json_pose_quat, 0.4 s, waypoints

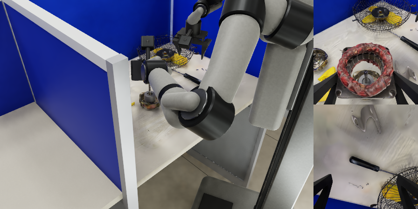R 307 -170 172, 0 0 -100, 100 4 0, 89. L 398 16 180, 37 -79 -49, -90 -43 1, 70. Camera 0 807 715, 33 -71 -62, -91 -42 0
{"right": {"position": [0.307, -0.170, 0.172], "rotation": [0.001, -0.694, -0.720, 0.000], "gripper": 0.089}, "left": {"position": [0.398, 0.016, 0.180], "rotation": [0.273, 0.732, -0.458, 0.423], "gripper": 0.070}}

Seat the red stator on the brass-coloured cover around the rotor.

{"right": {"position": [0.305, -0.169, 0.171]}, "left": {"position": [0.403, 0.003, 0.160], "rotation": [0.266, 0.735, -0.462, 0.419], "gripper": 0.029}}
